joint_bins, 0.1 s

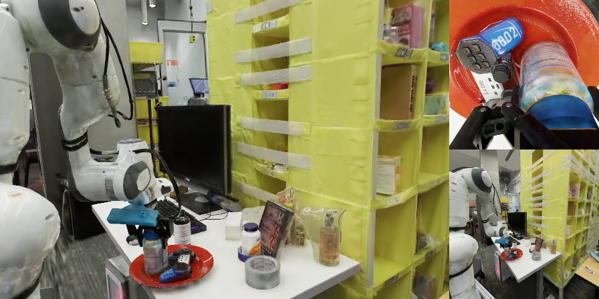R joints 2 7 15 -153 -5 173 3, 454 147 91, 22 7 -97, -31 95 0, 72. Camera -164 -509 503, 84 53 -14, 53 -85 -4

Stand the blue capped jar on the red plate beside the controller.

128 128 128 128 128 128 128 96
